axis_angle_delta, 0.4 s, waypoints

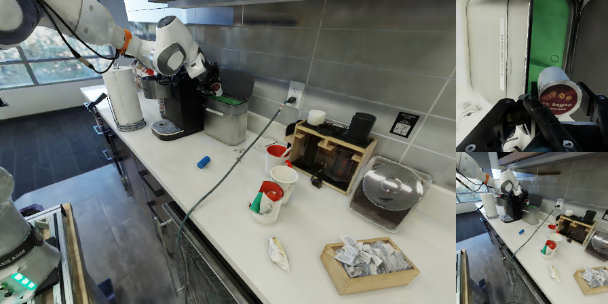R 783 185 274, 65 13 -75, 73 18 66, 49. Camera 246 -573 521, 53 65 -54, 78 -62 1

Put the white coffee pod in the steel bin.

position: 3.8 1.3 -0.7; rotation: 0.47 -0.78 -0.42 3.5; gripper: 0.9
